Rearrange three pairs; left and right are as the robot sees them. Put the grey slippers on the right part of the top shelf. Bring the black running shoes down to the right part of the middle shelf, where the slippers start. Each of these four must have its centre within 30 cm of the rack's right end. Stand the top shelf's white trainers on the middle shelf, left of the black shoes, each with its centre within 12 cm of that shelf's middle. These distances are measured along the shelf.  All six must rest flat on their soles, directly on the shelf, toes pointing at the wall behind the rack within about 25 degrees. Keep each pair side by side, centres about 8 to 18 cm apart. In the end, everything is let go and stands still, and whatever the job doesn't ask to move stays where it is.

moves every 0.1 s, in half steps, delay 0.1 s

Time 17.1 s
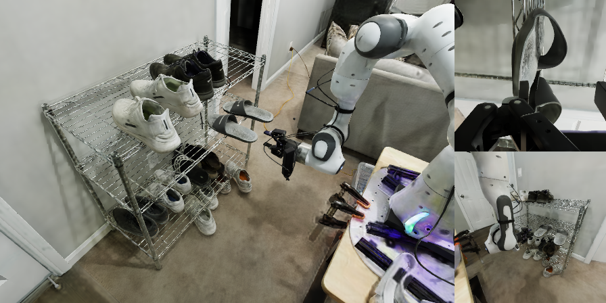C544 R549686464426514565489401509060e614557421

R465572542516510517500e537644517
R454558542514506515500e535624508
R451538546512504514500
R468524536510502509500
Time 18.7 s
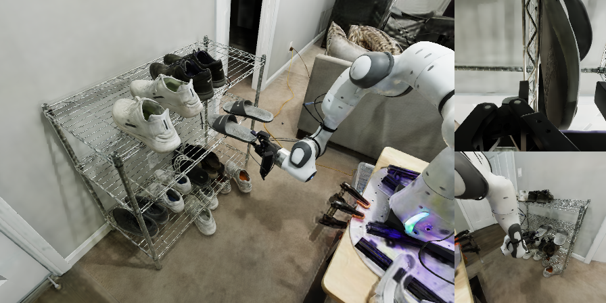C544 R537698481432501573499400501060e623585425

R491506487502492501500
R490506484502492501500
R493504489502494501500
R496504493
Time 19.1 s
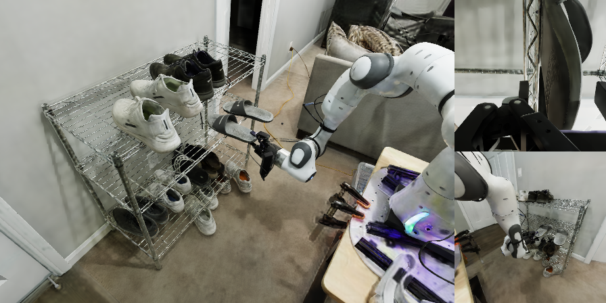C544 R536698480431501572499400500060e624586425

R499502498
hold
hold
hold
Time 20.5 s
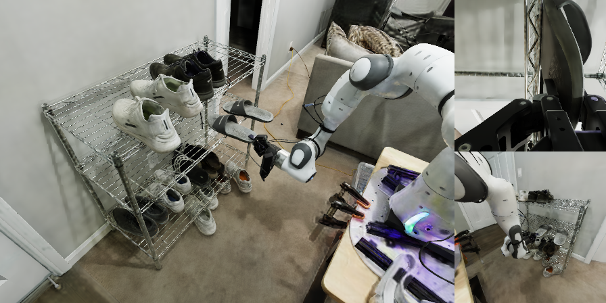C544 R536699480430500571500400500017e624586424

R499484502498500499484e513488506
R500468500
R503446497
R506426493
R507434492
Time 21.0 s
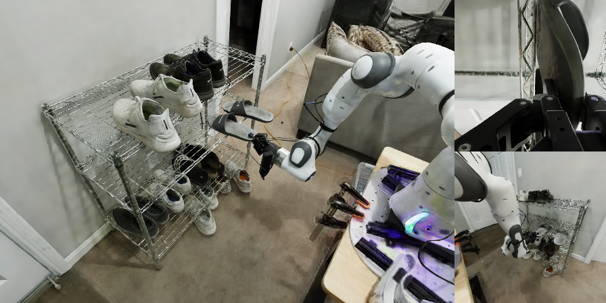C544 R535696480430500572500400500017e625585425

R505448489
R503464489
R502476486
R502482488
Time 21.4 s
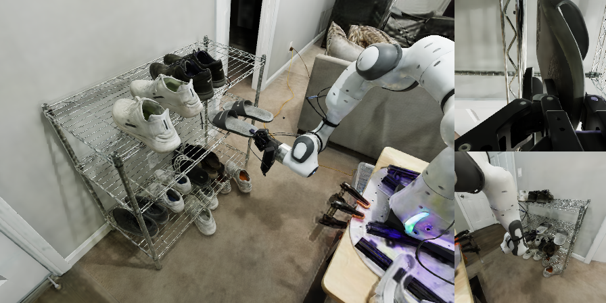C544 R536691481430500571500400500017e627579426

R503484490
R504484495
R502486499
R502490501
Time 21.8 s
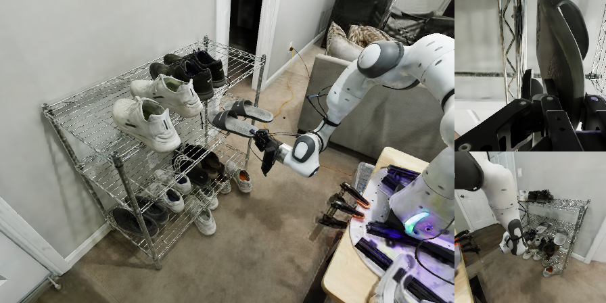C544 R536690479430501571499400501017e627578427

R501494502
hold
hold
hold
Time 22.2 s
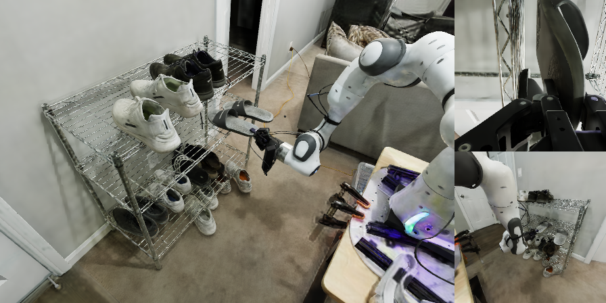C544 R536688479430501571499400501017e628576427

hold
R522480490495500494490
R547456476491500489490
R576424464487500481490
R595398455484500478490e584336498
R607380449484498478490e593316484
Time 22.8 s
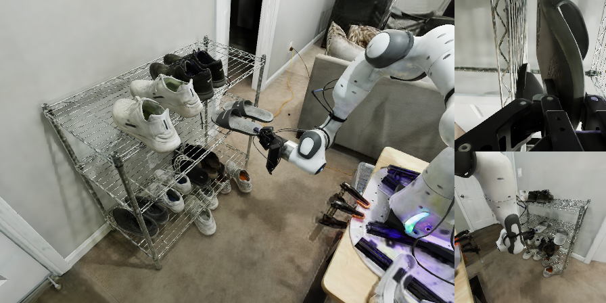C544 R542684476430506571495400504017e632568427

R615370445485498479490
R615368443490496484490
R611368444493496488490
R603366448499496496490
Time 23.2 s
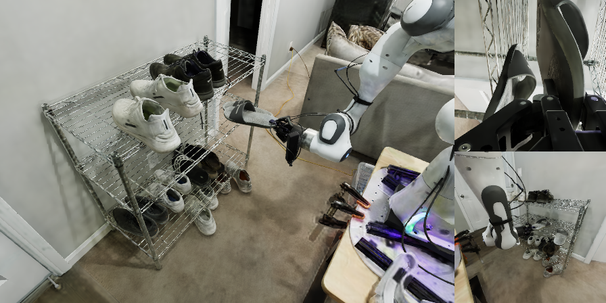C544 R558667471432516571487401510017e645545424

R598362452501494502490
R594358459506494514490
R591354467510494522490
R585350480514496529490
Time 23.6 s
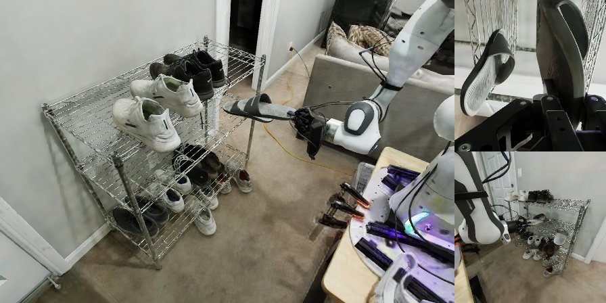C544 R573650464431515571486401507017e653526415

R581350489517496534490
R545354518519496535490
R512358543517494534490
R469390560513492527490
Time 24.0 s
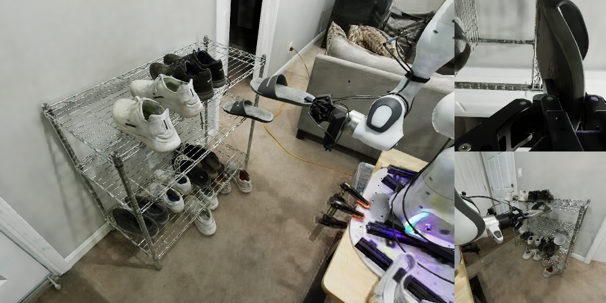C544 R585631464431499572499400498017e659515406

R438420567507492519490
R424444571504492514490
R418468578499494510490
R413484580496496505490
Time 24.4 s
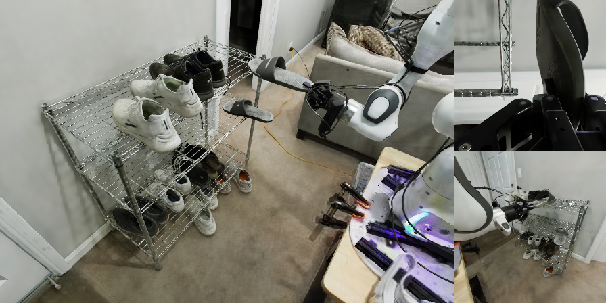C544 R579619471430490571506401492017e657512403

R413494582494496505490e452520527
R408500583494496505490e453528532
R408506585494498505490
R410510586493498504490
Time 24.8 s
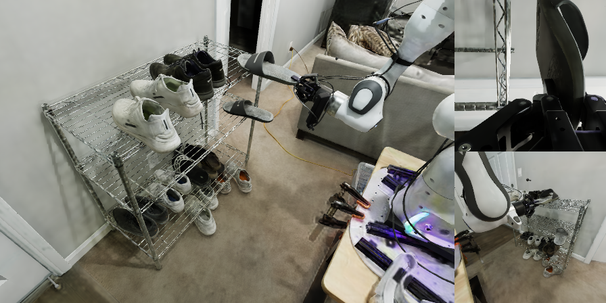C544 R568618479429491570505400492017e651512404

R410514586493500504490
R409514587493500504490
R410514586493500504490
R407516587493500504490
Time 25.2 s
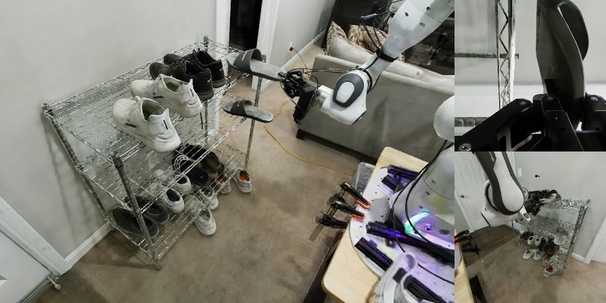C544 R557619487428494569503400494017e646516408

R407516587493500504490
R407518587494500505490
R407518587495500503490
R410520584495502503490
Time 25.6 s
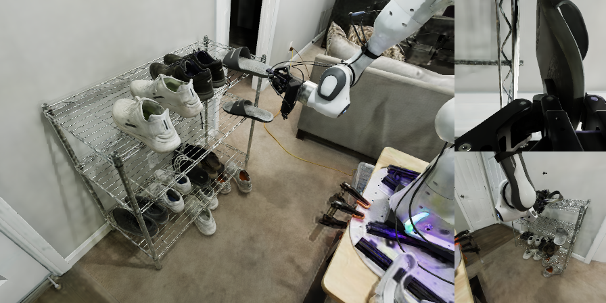C544 R545620496428495569502400496017e642521412

R418522578e474572544
R437518564e486564540
R449522560
R458524556
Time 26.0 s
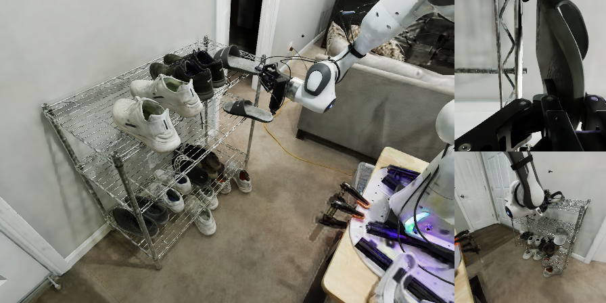C544 R535621502427497569502400497017e638527416

R462522551
R459520546
R464514537e495548524
R469516534e499548523
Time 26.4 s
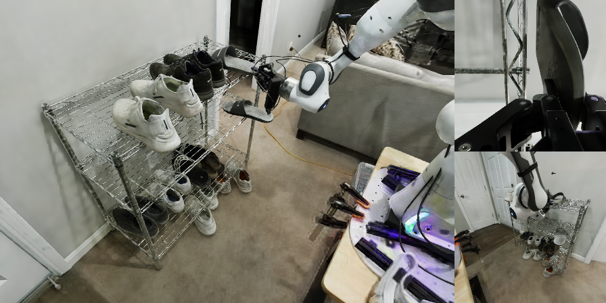C544 R532623506428497569503400498017e637532419

R476518532
R482522532
R484524533
R484522531
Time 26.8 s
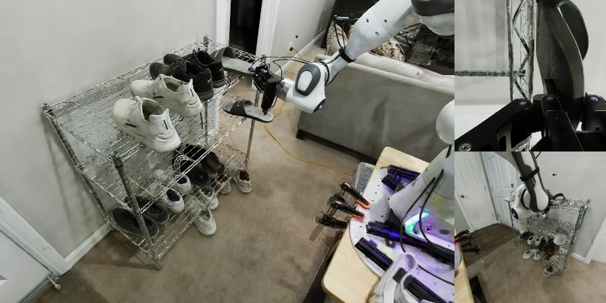C544 R529625507428497569502400498017e637535420

R483516528e507542519
R484510525e506536516
R485506523
R489504522
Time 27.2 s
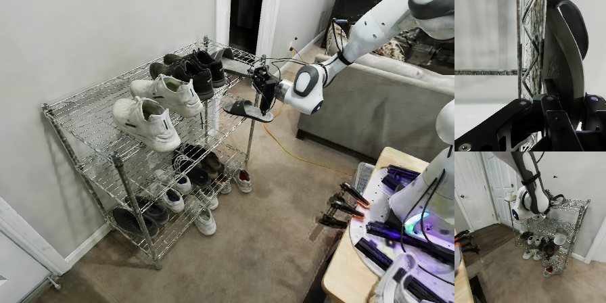C544 R528627508429497570502400498017e637538422

R491504522
R494504519
R496504513
R498504508
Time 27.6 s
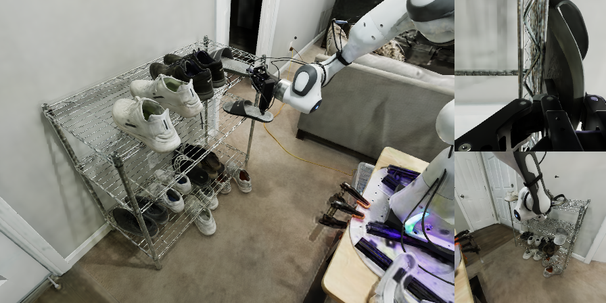C544 R528627510428496570503400498017e638540423

R498502501
hold
R499496496
R499496496
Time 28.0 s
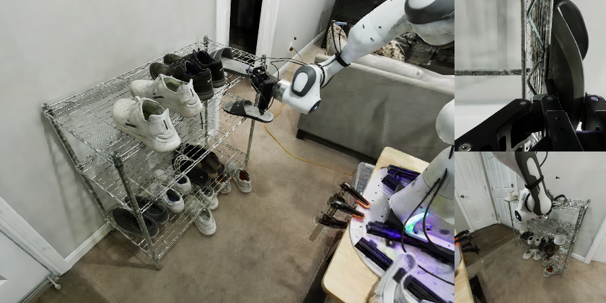C544 R527628511429496570504400498017e638541423

R501496496
R501498496
R503498497
R503498497500500500540
R504498495500500500540
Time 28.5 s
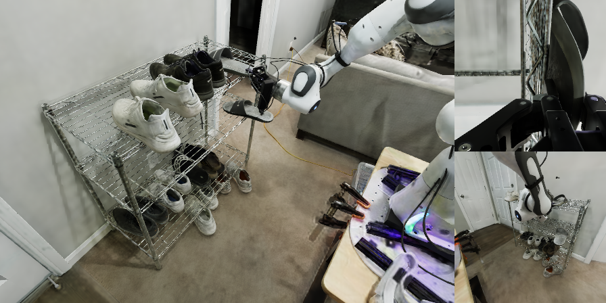C544 R527628511429496570504400498017e638541423

R504498495500500500540
R506498495500500500534
R526500475500500500524e530488498
R545502455500500500514e543478494
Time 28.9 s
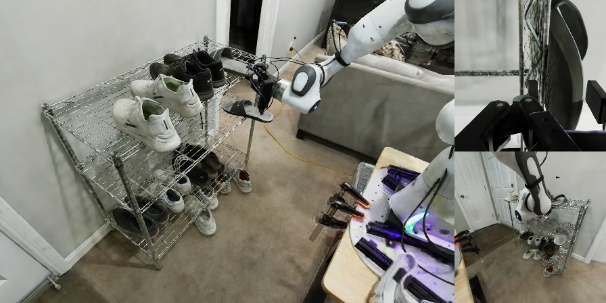C544 R527628511429496570504400498050e639541423

R565506438500498500505
R575506431
R583518439499498498500
R582528450499496498500
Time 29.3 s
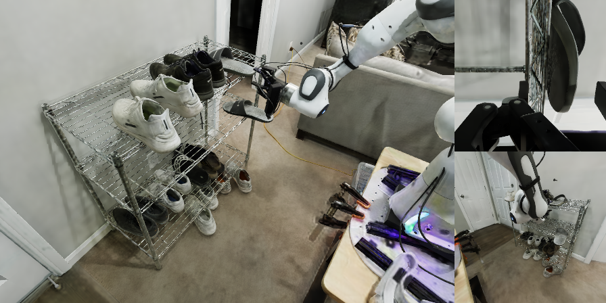C544 R535630505428497569503400498060e645539423

R561522464
R558534482499494498500
R554546495499492498500
R552550501496492499500
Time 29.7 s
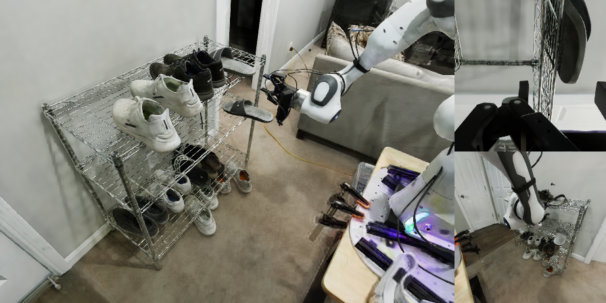C544 R545635500427499568500400499060e651537422

R556558508494490498500
R557564513492490500500
R552566516492492500500
R552574522492492500500
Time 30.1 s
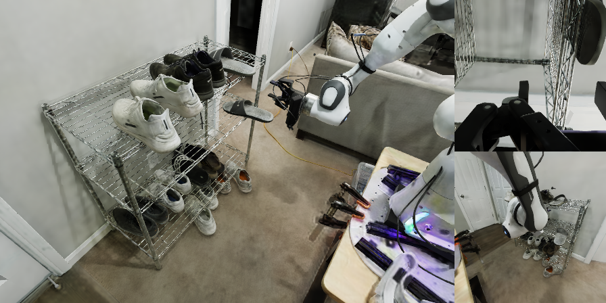C544 R555642500423502564496400499060e653539422

R549580523490490499500
R546580522490490499500
R547584525490488497500
R548586527489488497500
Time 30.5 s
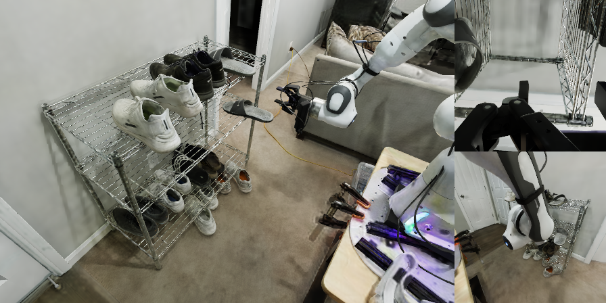C544 R564651502421506560493400501060e656542423

R544584526489488497500
R546586528489488495500
R542588527487486494500e484556518
R538584526487486494500e480556517
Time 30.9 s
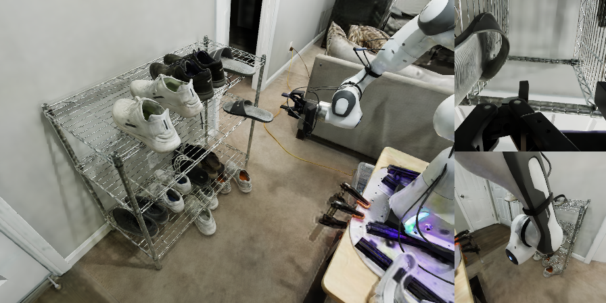C544 R572661505417510555489401503060e657548425

R521568521489490495500
R509562517491490495500
R504558516491488495500
R504556514489488495500
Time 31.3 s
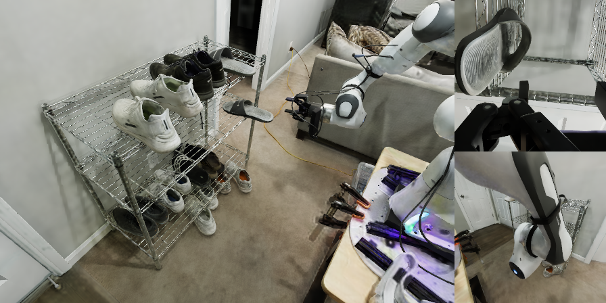C544 R579668507415514551486401505060e657552426

R506554514490490497500
R504548514490492497500
R501546511490494497500
R500544508490494497500
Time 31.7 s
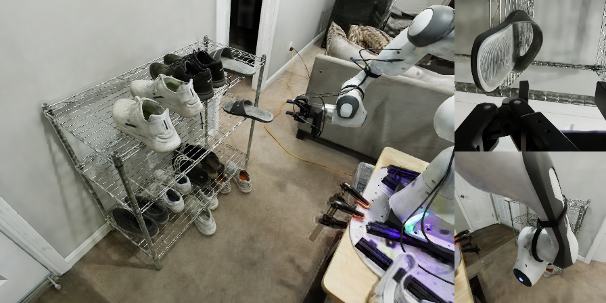C544 R581672508414517547484402506060e656555427

R500544508490494497500
R500542508492494498500
R500540508492494498500
R496534507492496498500
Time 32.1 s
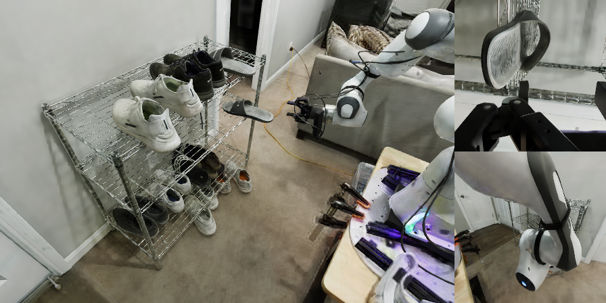C544 R582674509413519545482402507060e656556427

R493530504492496500500
R491528503494496500500
R489526501494496500500
R491526502494498500500
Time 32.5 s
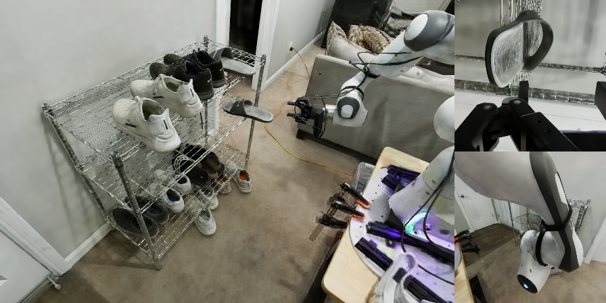C544 R583675510413520545482402507060e656557427

R491522502
R493516502
R498508501
hold
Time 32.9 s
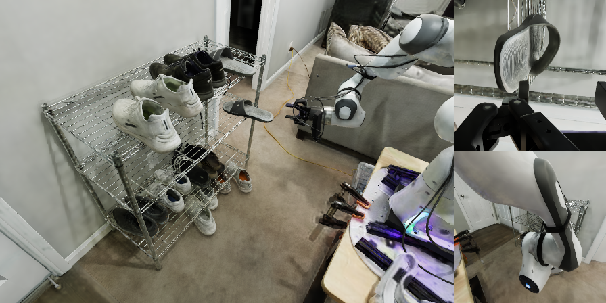C544 R581679509412521543482402509060e654560428

R504498501
R504496501
R502496499
R501496498
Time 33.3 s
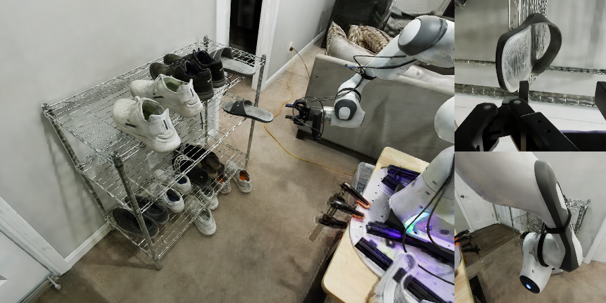C544 R582679510412521543482402510060e654561428

R501496498
R501496498
R501496498
R501496498
R501496498
R501496498
R501496498
R501496498
R501496498
R501496498
R501496498
R501496498
R491524503504506507500
R483550509509512513500
R480558511510512516500
R475578522515518519500
R473590534518522522500
R473592542518524522500
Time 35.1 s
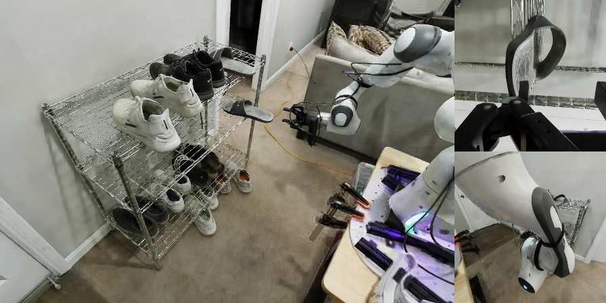C544 R578685509413515547488401509060e654569428

R462584551518522518500
R456572558516518515500
R451556558516514511500
R460540549513510506500e436588483
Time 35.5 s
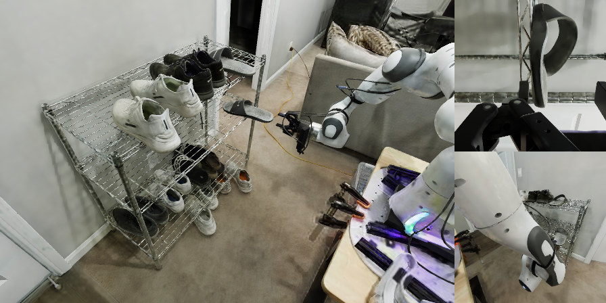C544 R573694513416505554498400505060e652585427

R464530543511508503500e436566485
R466522536508504500500
R467518532506502500500
R472516529
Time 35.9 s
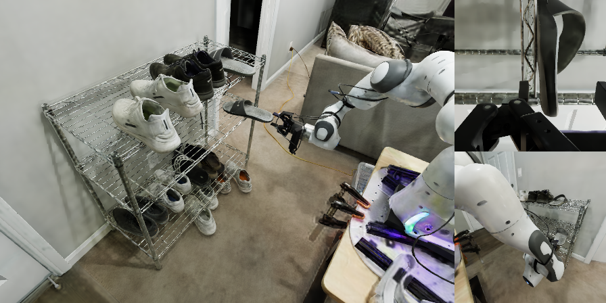C544 R568697518417501556500400502060e646592426

R480520525
R483524522
R484526520e454536486
R484526520e452536486
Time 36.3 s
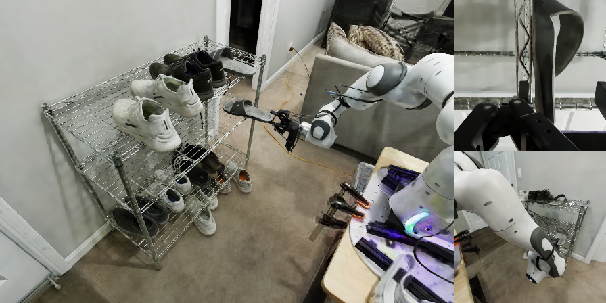C544 R565696521417500556500400500060e642594425

R478524516
R480518511
R487516509
R496518507
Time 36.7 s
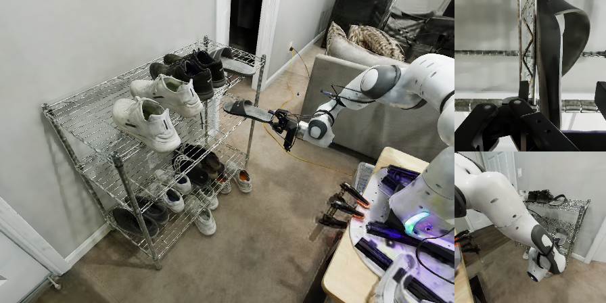C544 R562696522417501557499400501060e639595425

R500520506
R500520506
R496516505
R494506505
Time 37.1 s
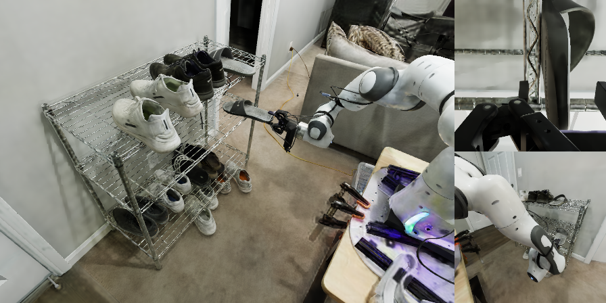C544 R563699522418502557499400501060e638597424

R496498505
R500496506
R503494505
R504496501
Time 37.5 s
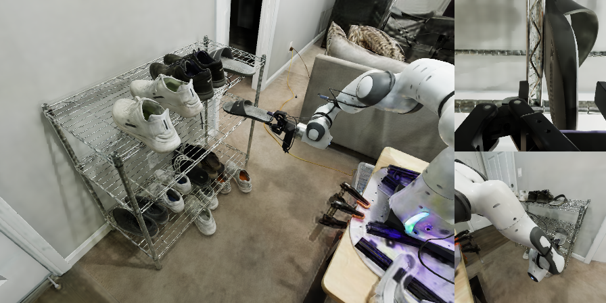C544 R562699523418500557500400500060e636599423

hold
hold
hold
R501500496500500500460
R501500498500500500460
